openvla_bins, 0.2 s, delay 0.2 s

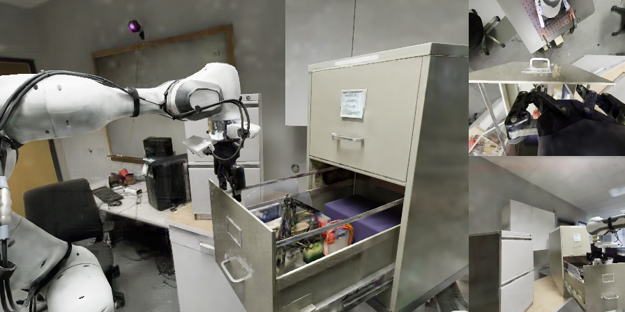R -13 113 668, 6 96 27, -44 -22 87, 87. Camera 681, -5 -97 -25

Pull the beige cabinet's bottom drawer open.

148 116 133 127 129 127 254
